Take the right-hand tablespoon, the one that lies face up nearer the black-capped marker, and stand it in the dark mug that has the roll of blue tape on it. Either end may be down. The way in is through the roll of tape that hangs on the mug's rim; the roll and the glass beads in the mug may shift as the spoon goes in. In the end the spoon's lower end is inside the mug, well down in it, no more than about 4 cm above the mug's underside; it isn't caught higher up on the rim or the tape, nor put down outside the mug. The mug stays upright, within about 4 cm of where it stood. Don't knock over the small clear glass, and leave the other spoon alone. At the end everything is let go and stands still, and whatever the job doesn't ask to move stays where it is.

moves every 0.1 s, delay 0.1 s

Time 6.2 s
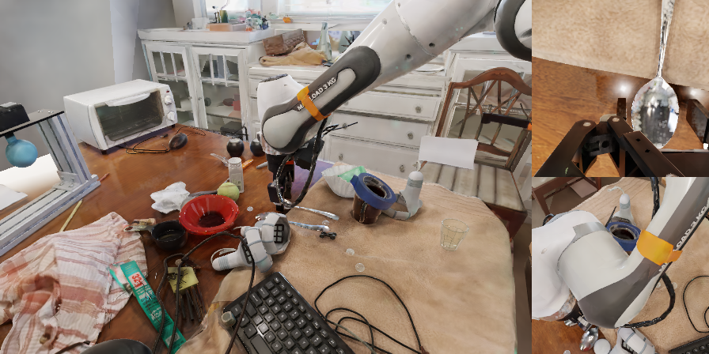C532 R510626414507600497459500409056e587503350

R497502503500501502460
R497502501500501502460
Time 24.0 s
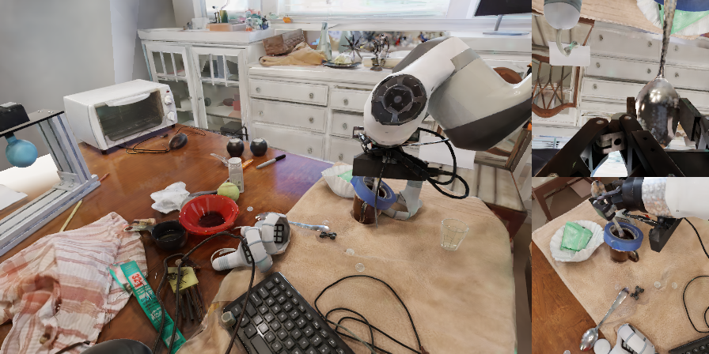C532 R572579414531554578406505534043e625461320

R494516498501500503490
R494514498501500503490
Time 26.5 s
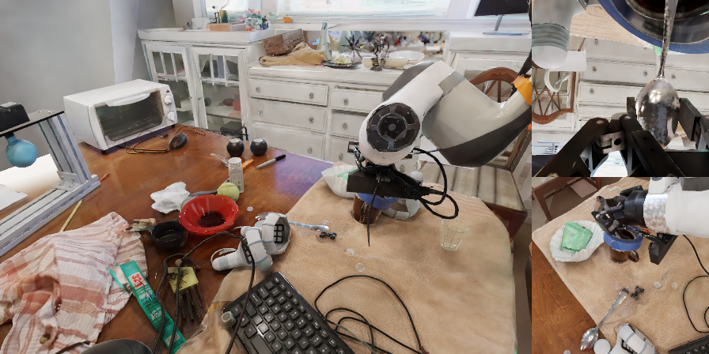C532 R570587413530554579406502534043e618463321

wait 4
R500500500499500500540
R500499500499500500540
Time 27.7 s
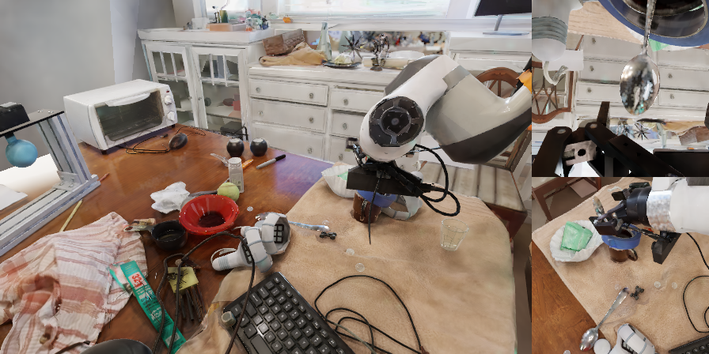C532 R568582412528554580405501532087e622462320

R498470475
R501482481498502499500
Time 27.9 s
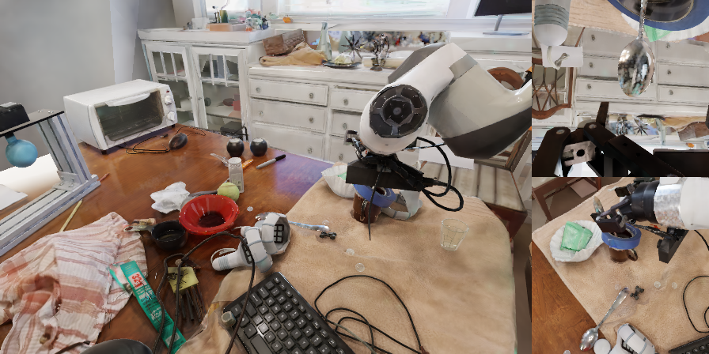C532 R566576408528553580405501532087e627460319

R505494488498502498500
R506501492498502498500
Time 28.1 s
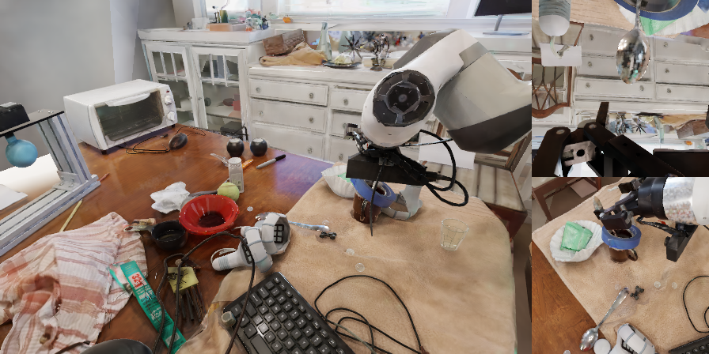C532 R566573407527554580405500532087e629460318

R505503493498503498500
R504503494498503498500
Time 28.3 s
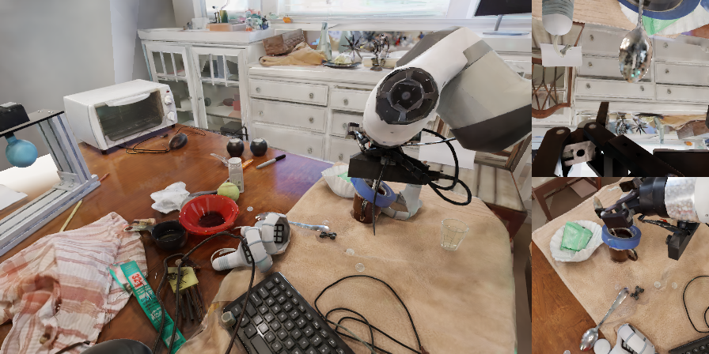C532 R566574407527554579405501532087e630459318

R502502495499502498500
R500501497
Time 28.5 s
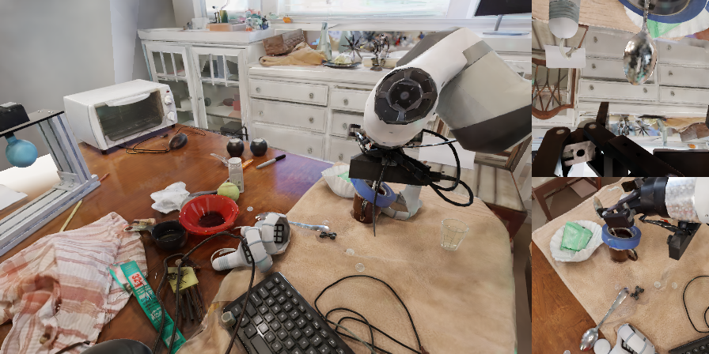C532 R567574405529555579406502533087e630459318

hold
hold
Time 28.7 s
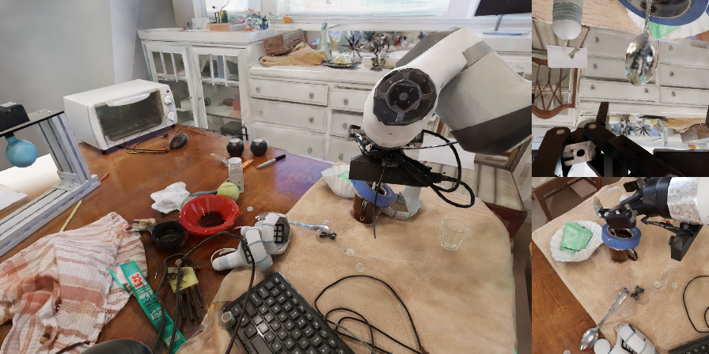C532 R567574405529555579406502534087e630459318

R500501503
R500501503
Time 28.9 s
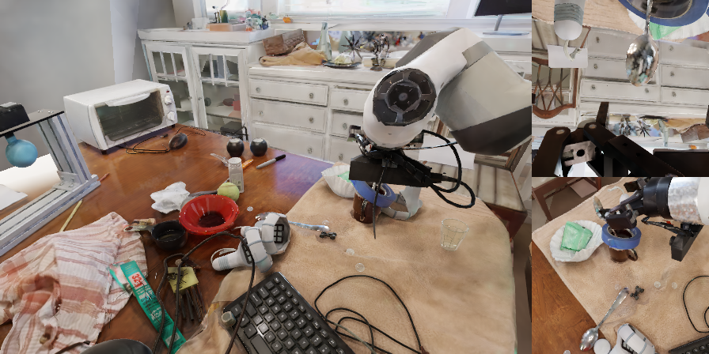C532 R567574405530555578406503534087e630459318

R499501502
R498501501
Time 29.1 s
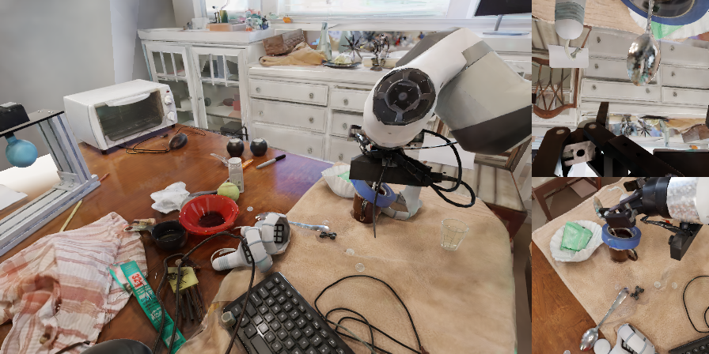C532 R568574405530555578406503534087e630459318

R497501501
R497500501
R497500501
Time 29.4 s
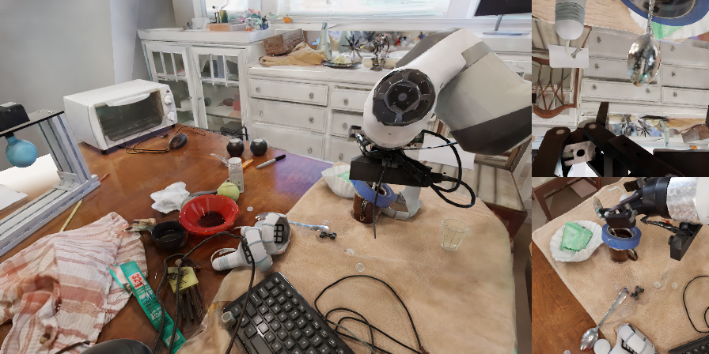C532 R567574405530554578406503534087e629459318

R498500501
hold
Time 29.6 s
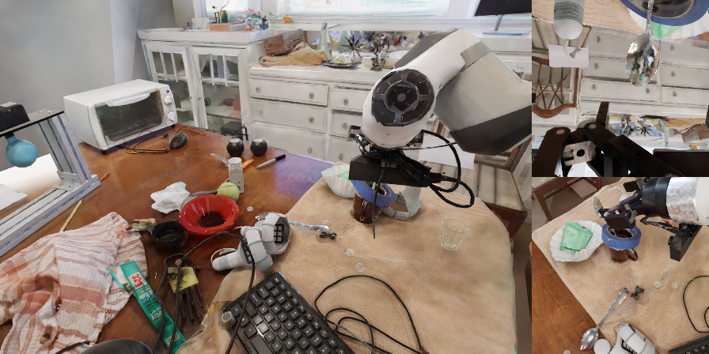C532 R567574405530554578406503534087e629460318

hold
hold
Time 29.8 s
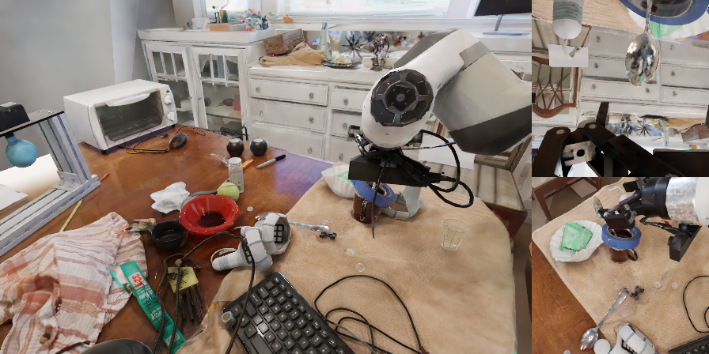C532 R567574405530554578406503534087e629460318

hold
hold
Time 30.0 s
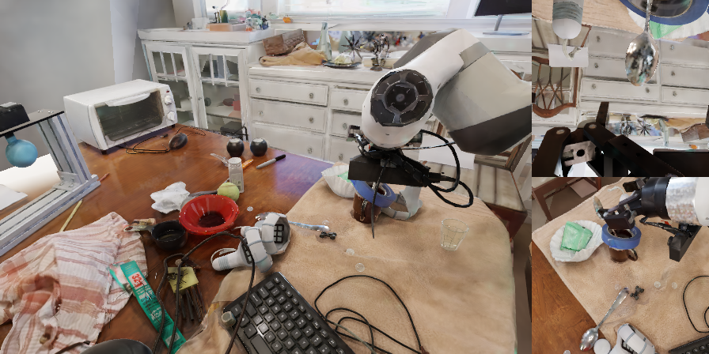C532 R567574405530554578406503534087e629460318

hold
hold
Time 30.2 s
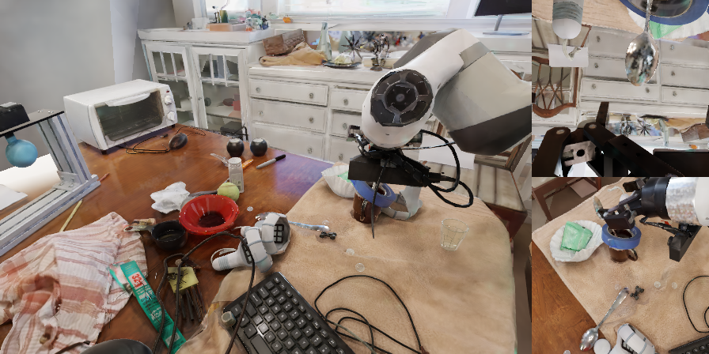C532 R567574405530554578406503534087e629460318

hold
hold
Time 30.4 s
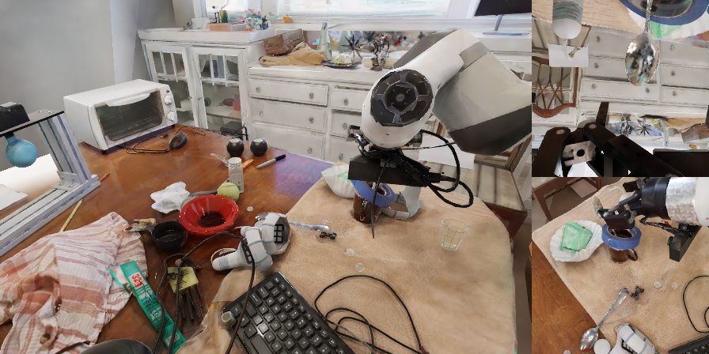C532 R567574405530554578406503534087e629460318

hold
hold
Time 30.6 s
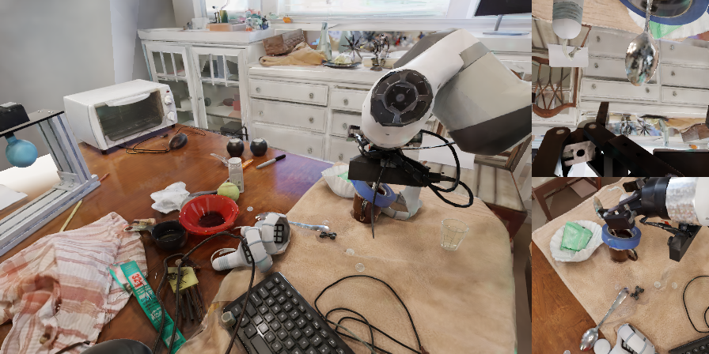C532 R567574405530554578406503534087e629460318

hold
hold
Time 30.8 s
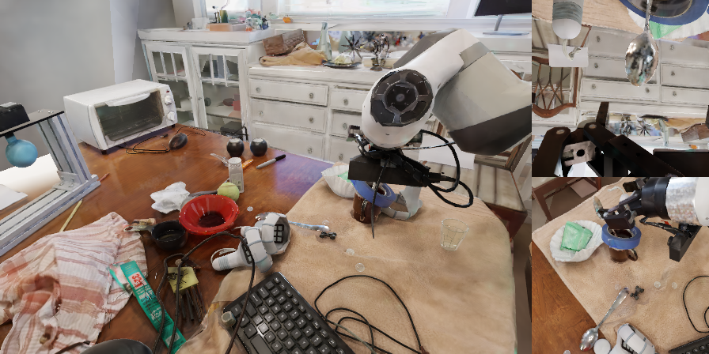C532 R567574405530554578406503534087e629460318

done
